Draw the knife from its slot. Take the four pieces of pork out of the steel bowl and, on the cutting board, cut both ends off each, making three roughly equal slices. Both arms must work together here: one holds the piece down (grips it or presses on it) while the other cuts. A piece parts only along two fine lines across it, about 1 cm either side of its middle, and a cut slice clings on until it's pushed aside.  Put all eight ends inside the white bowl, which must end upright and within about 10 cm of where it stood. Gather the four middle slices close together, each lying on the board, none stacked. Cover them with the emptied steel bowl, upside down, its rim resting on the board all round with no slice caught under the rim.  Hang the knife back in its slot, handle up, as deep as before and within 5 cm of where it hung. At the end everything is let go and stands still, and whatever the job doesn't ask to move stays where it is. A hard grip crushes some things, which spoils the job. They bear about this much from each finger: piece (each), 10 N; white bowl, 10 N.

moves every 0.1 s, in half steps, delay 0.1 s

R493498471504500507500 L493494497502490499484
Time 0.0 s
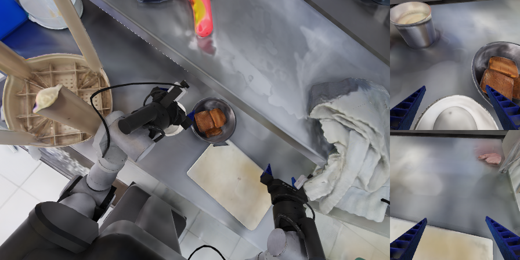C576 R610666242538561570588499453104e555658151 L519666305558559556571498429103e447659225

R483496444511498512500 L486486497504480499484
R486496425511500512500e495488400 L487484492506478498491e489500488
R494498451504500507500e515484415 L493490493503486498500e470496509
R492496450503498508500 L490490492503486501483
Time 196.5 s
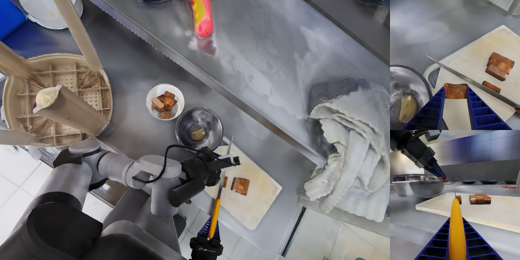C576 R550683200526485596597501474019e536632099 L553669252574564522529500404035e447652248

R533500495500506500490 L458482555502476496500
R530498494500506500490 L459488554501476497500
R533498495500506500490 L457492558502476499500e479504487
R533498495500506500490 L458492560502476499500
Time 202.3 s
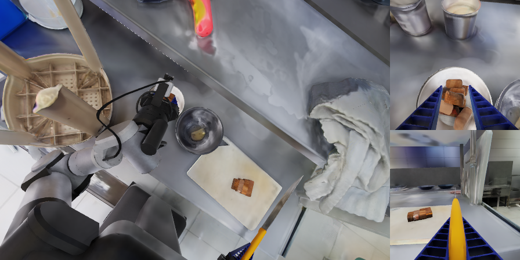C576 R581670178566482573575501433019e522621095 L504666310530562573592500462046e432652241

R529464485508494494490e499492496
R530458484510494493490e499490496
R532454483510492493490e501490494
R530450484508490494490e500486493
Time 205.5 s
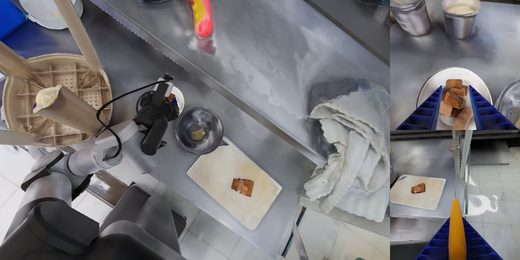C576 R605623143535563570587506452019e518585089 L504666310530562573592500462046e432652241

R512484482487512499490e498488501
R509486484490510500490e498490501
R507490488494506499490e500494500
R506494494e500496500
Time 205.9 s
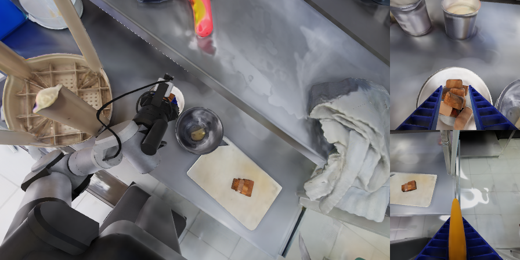C576 R607620139540568562583501445019e517583090 L504666310530562573592500462046e432652241

R503498498e500498500
R503498498
R504498499
R504498499
R504498499
hold
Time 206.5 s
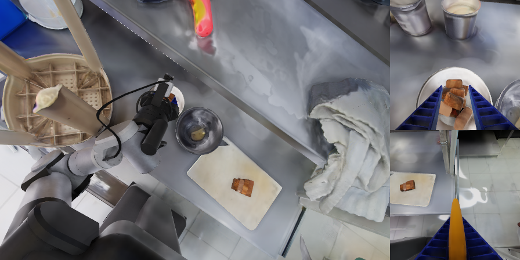C576 R607620138540568561583501444019e517582089 L504666310530562573592500462046e432652241

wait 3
R509520513493502504490
R519542528487500509490
R521552541482496512490
R523550545482498512490
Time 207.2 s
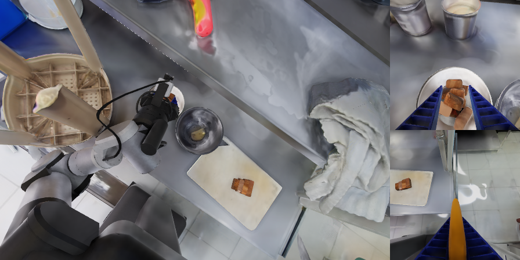C576 R611625142539573556582501443019e523578089 L504666310530562573592500462046e432652241

R525548548480498513490
R526546550480498513490
R521536539483498511490
R519536535484498508490 L519500475501512502500
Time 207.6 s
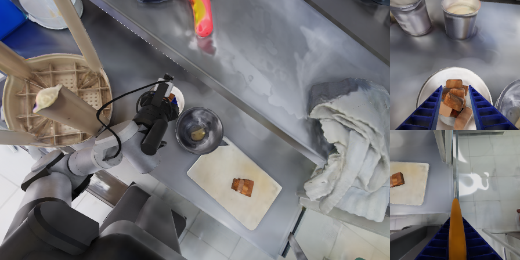C576 R617634151531583546582501443019e540566089 L504666310530562573592500462046e432652241

R525540536484498508490 L538500453503522505500
R520540537485496510490 L542500445503526505500
R524540535485498510490 L542498445503526505495
R526542535484500508490 L546498443503526505495
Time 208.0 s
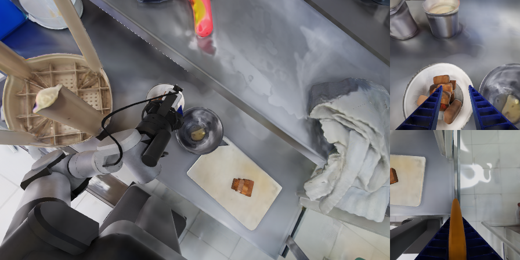C576 R621642159524590537582501443019e559558094 L511665301539561569586504449045e431652241

R524540535484500508490 L543498446503524505500
R522542533483498511490 L543498446503526505500
R522548533482498512490 L547496444502528506500
R522546529484498508490 L545496448501524504500e522508500
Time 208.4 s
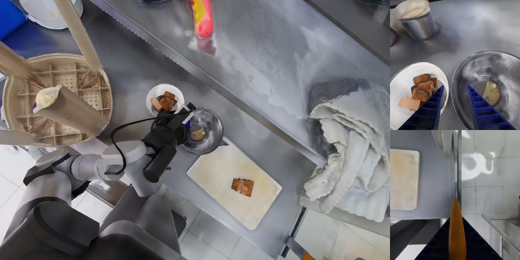C576 R626651166517595526582501443019e578556104 L520665290548562562574508434042e433652242

R519548528486498507490 L543496449502524503495e524508496
R521552527487500509490 L546498443502528503495
R517548525488500508490 L545496448501526504500
R516550520491500504490 L545496448501524504500
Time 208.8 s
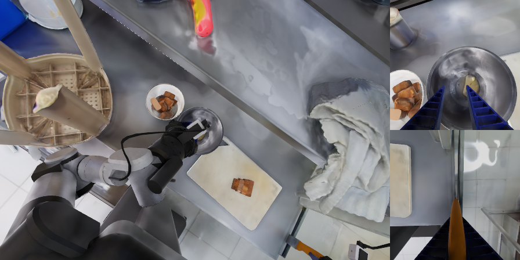C576 R629662172510598516582501443019e593561114 L529664279557563553560512421038e437653243

R515556519492500503490 L547500444502526506500
R509550513495500503490 L540504449501524504500
R506534506 L536512449501524504500
R503524501 L537520444502526506500
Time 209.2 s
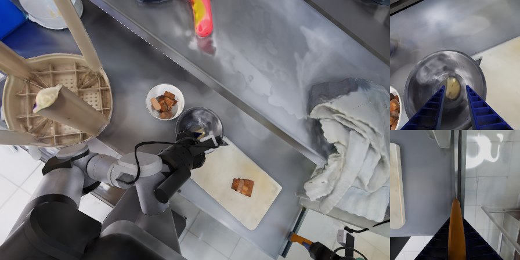C576 R632672176508599512582500443019e601567122 L537665269563565543545515412037e442653245

R502520499 L535522445502524506500
R501512497 L520512469501514502500
R501504497 L506504491
R501500497498500501526
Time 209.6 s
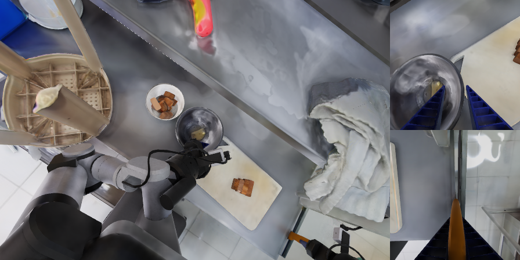C576 R632675176508599512582500443019e602568123 L542667261566566536533517407037e444653246

R501500497498500501526
R500500500500500500521
R498500501500498500505
hold
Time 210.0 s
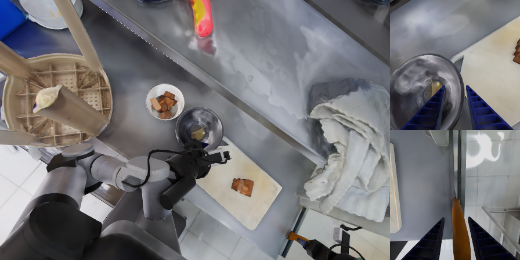C576 R632675176507599512582501443044e602568123 L542667261567566535533517407037e444653246

hold
hold
R498470497508500494500
R496440493518500488500
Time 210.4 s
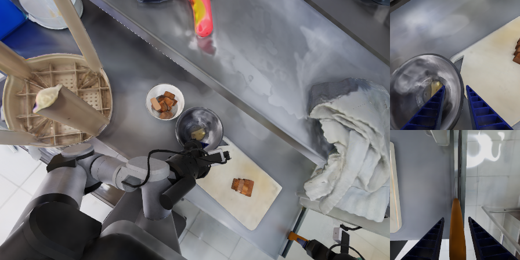C576 R632674175508599512582501443044e601568122 L542668261567566535533517407037e444653245

R497452495515500490500
R492454496513500491500
R492438496518500488500
R496452493513500491500
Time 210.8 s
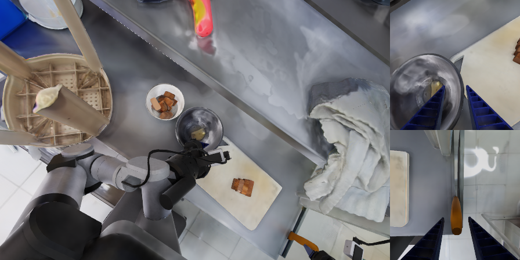C576 R631663174516596523582500443044e592561114 L542668261567566535533517407037e444653245

R489456495512500492500
R489448491513500491500
R490450490513500491500
R490460492513500494500
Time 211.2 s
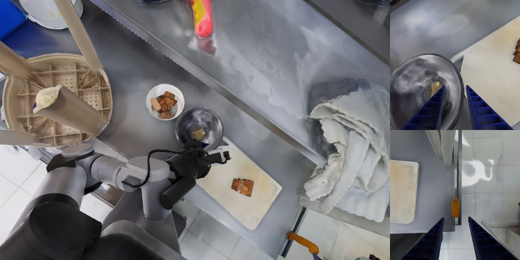C576 R630653172522592532583500444044e581556106 L542668261567566535533517407037e444653245

R491468494509500496500
R494474494507502496500
R494480494505502497500
R495482496505500497500
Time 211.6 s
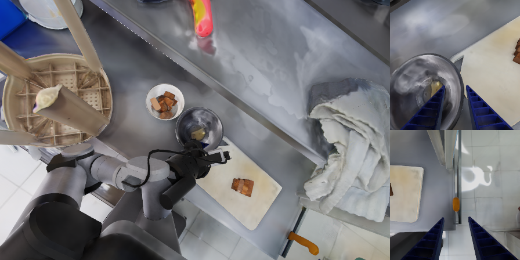C576 R628647171526589537582500443044e573555101 L542668261567566535533517407037e444653245

R496486498
R496488498504500499500
R496488498
R498488497503502498500
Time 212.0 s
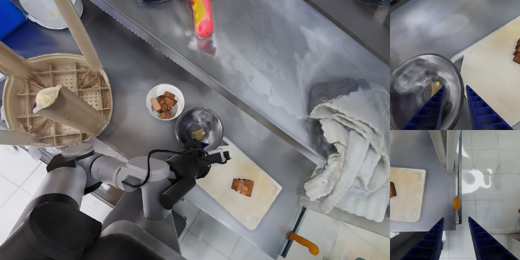C576 R628644170527588540583500444044e570555099 L542668261567566535533517407037e444653245

R498488497
R499492498
R498498501
R499498503
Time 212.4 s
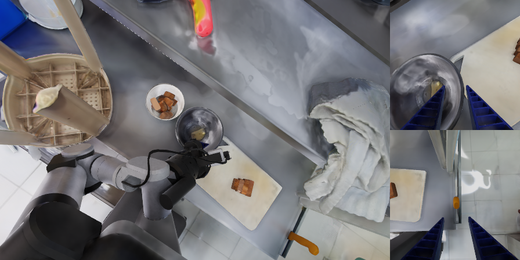C576 R627642170528587541582500443044e568556098 L542668261567566535533517407037e444653245

hold
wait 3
L504520499
L509540499
L505550497
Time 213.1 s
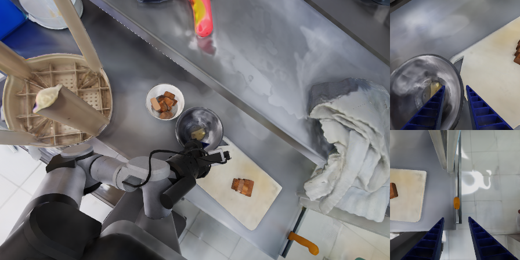C576 R627642170528587541582500443044e568556098 L543670261567565536532517407037e443653245

L505542497
L503532498
L502516499498500501463
L500506500500500500463
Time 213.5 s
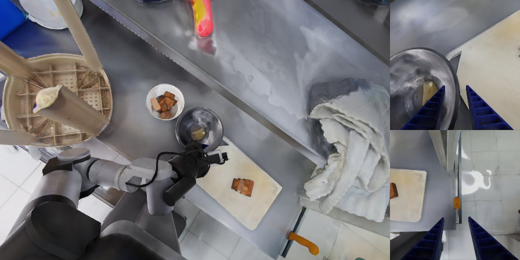C576 R627642170528587541582500443044e568555098 L544677260567566535532517407030e440653242

L500500500500498500477
hold
hold
hold
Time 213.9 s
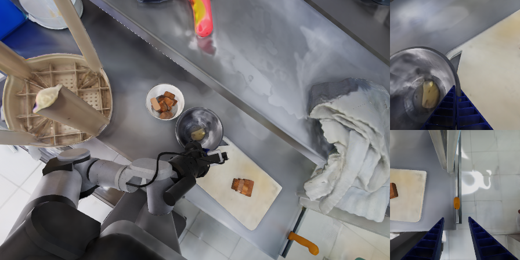C576 R627642170528587541582500443044e568555098 L544677261566566536533517407003e440653242

L501476494488500496497
L503452491477500491497
L506458498487500492497
L506478506
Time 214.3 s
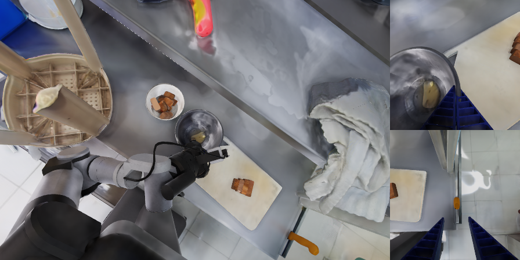C576 R627642170528587541582500443044e568555098 L544673259568568529533507406003e441653244

L503494501
L504494502
L504494502
L504494502
L503496501
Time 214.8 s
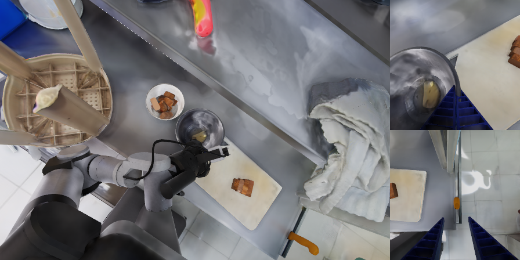C576 R627642170528587541582500443044e568555098 L544672259568567529533507406003e442653244

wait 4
L516482484486498493497
L532464466471498489497
L539454461467498486497
L539454464467498486497
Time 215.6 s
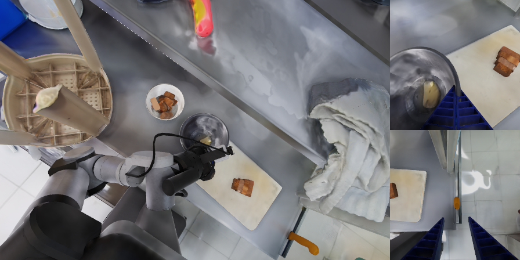C576 R627642170528587541582500443044e568555098 L549667254572566520533492406003e446654244

L540458466465500485497
L541458468465502485497e527494515
L541460472465502488497e525490522
L542462476468504488497
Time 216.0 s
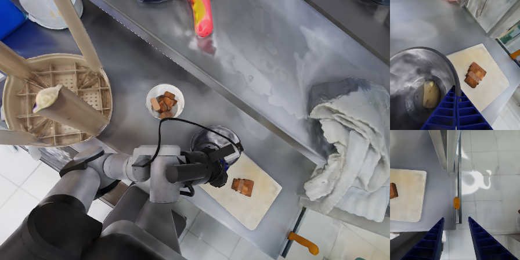C576 R627642170528587541582500443044e568555098 L558658246579561502530465411003e454654244

L544466475465504488497
L542470476465502488497
L539474479464502490497e506490520
L538478477463504489497e500486529
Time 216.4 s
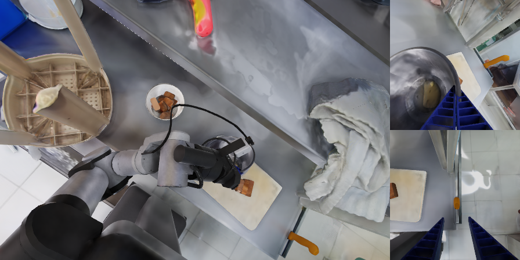C576 R627642170528587541582500443044e568555098 L566650240585551485522441423003e459654244

L533484485466506489497
L531486481466506492497
L532480483463504491497
L531478479464504490497e502494511
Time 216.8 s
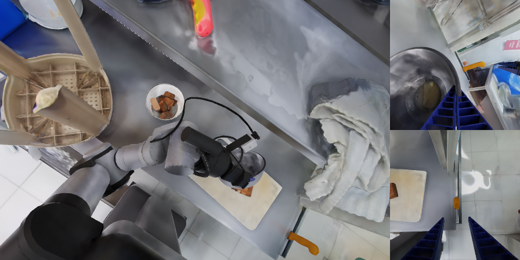C576 R627642170528587541582500443044e568555098 L574645235587539470514421440003e461652246

L527480479464504490497e497492517
L525484476466506492497
L524482472463506491497
L525480469463506491497e507500496
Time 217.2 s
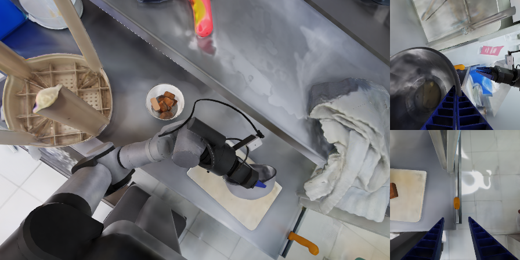C576 R627642170528587541582500443044e568555098 L579640230588522458505408462003e462652246

L523486470464506493497e501498502
L521494467465506495497
L522500461462504494497
L524508460462504497497e508510476
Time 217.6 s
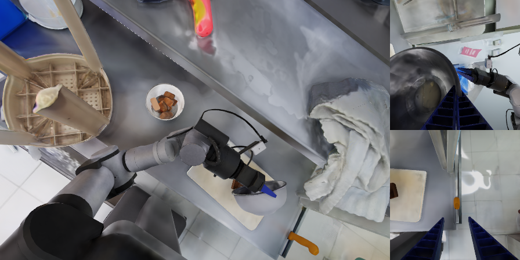C576 R627642170528587541582500443044e568555098 L584635223587504451497401487003e464653243

L523520463461504500497e503506483
L520526465465502502497
L511522478477500501497
L505524489487500502498
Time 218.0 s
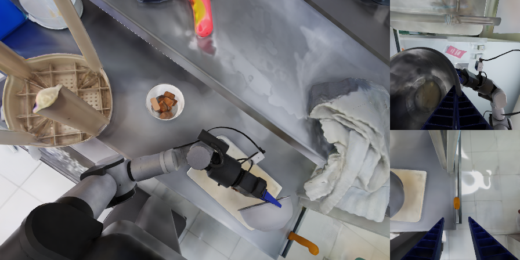C576 R627642170528587541582500443044e568555098 L589638216586490451495401511003e466655238

L501528497489500502498e493498514
L501528497491502501498e490494521
L500528500
L500520500496500501498
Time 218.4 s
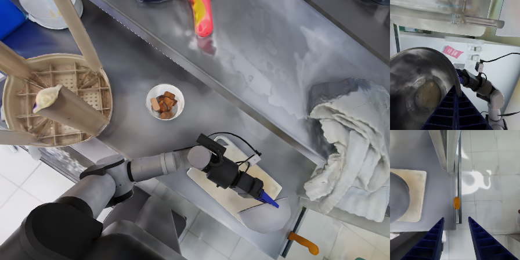C576 R627642170528587541582500443044e568555098 L589642215586487451495402518003e466655238

L498516501
L498516501e493494522
L498514504e493492529
L498520501499502503498
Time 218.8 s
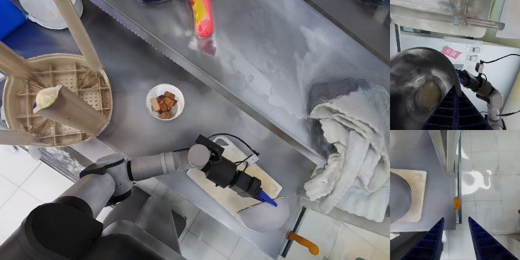C576 R627642170528587541582500443044e568555098 L589644216586485452494402520003e465655239

L498512501
L499506498
Le498496511
Le498496511
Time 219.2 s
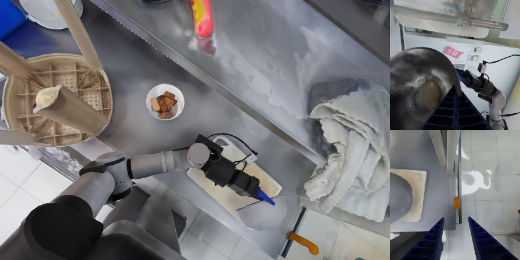C576 R627642170528587541582500443044e568555098 L589646216586486452495402520003e465654240

L497504499
hold
hold
hold
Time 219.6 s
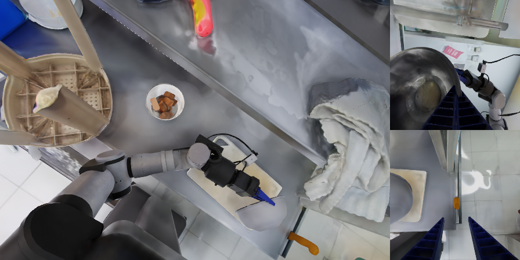C576 R627642170528587541582500443044e568555098 L589646216586486451495402520003e465654241

L497508514500500500508
L495514528
L494522538
L493522539
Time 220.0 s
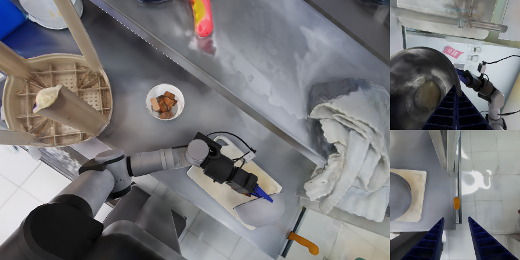C576 R627642170528587541582500443044e568555098 L588648219586486451495402520003e465654242

L494528538e501490523
L494532538e502488525
L495538532
L494540531502500503508
